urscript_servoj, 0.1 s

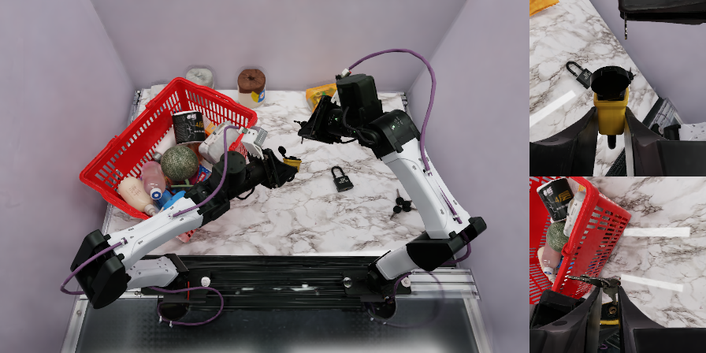R joints 32 88 108 -58 -2 41, 319 -65 345, 63 45 -63, 7 -84 -54, 17. L joints -48 68 49 13 5 -38, 249 -24 279, 59 -80 -13, -59 -53 61, 25. Camera -151 56 973, 47 -2 -88, 0 -100 2
servoj([0.5609, 1.5381, 1.8847, -1.0209, -0.0430, 0.7220]) # right
rq_move(213) # right
servoj([-0.8363, 1.1935, 0.8492, 0.2263, 0.0955, -0.6552]) # left
rq_move(195) # left

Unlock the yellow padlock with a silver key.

servoj([0.5949, 1.5110, 1.7918, -0.9036, -0.0391, 0.7237]) # right
rq_move(255) # right
rq_move(255) # left
